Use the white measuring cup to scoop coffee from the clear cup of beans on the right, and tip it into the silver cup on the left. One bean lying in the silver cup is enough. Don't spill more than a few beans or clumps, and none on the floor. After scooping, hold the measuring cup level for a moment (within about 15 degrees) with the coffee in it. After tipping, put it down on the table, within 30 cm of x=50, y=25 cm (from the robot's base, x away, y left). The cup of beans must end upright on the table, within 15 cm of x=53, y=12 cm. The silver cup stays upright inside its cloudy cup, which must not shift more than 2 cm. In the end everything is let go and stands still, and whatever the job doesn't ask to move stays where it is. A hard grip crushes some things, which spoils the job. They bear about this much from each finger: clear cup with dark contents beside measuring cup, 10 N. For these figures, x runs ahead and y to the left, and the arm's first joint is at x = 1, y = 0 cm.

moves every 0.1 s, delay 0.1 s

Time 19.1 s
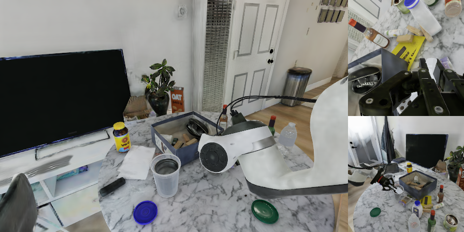C527 R559610395544550574540564434015e587501275

R502501501498500503490
R501501503
R501501503
R500501503
hold
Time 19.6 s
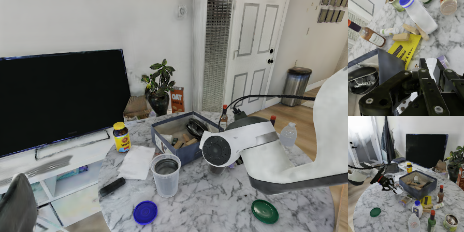C527 R560610395543554573537563432015e588498277

hold
hold
hold
hold
hold
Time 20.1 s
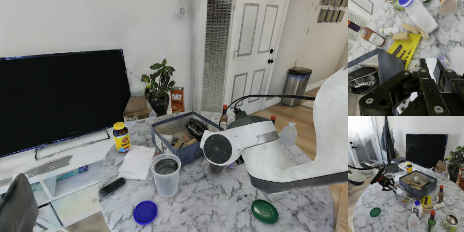C527 R560610395542555572536563431015e588498277

R496498497501500498490
R494497494503500496490
R494496492503500496490
R495495490503500496490
R497495491500499500490
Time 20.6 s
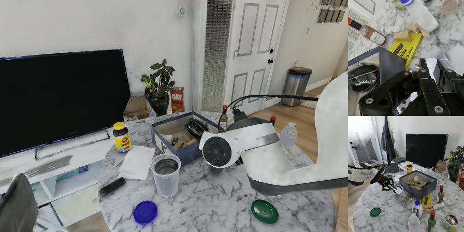C527 R559610394542553574538563433015e588499275

R499494493498497503490
R500493495496496507490
R501492496493495509490
R501491495492495508490
R501491493491495507490
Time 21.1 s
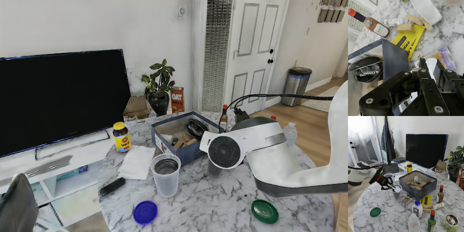C527 R556608393534556575539565434015e590497273

R499491491490496507490
R498491490489498506490
R499491491487499507490
R499492492486500509490
R501490495484497510490
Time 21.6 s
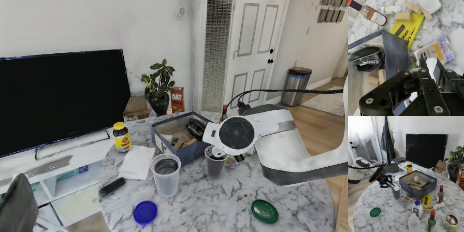C527 R554606391525566571536562430015e595489276

R502488497483494511490
R501482501484488509490
R499478502486483507490
R493478501490480503490
R487480500494478500490
